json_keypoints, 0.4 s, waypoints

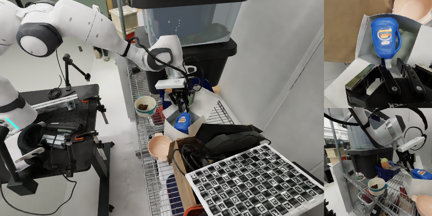R 801 -94 149, 18 -42 -89, -77 50 -39, 34. Camera 613 -675 776, 9 69 -72, 99 -13 0
{"arm": {"points": [778.6, -44.6, 256.1, 821.5, -107.9, 159.8, 779.8, -81.1, 138.7]}}

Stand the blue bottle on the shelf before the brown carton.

{"arm": {"points": [788.1, -51.3, 241.7, 834.9, -113.1, 146.3, 792.7, -87.7, 124.3]}}
